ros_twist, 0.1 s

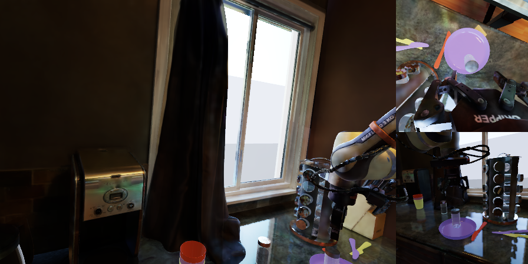R 359 -174 155, 1 -1 -100, -31 95 -1, 88. Camera 32 588 525, 86 -50 -10, -50 -86 8

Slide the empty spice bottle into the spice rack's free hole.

twist: {linear: {x: -0.001, y: 0.002, z: -0.054}, angular: {x: 0.00, y: 0.00, z: 0.00}}
gripper: {position: 0.088}
